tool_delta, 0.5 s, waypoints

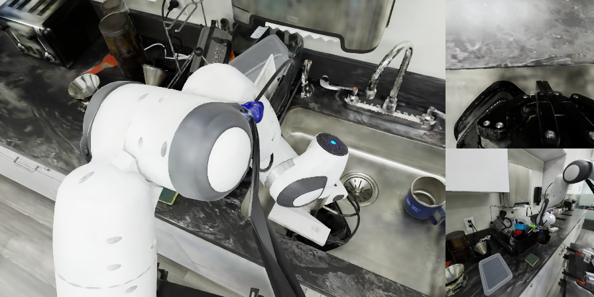R 40 972 340, -26 95 -20, -86 -13 49, 4. Camera 1046, -12 83 54, 99 14 0

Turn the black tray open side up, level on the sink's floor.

R478459539500498498513
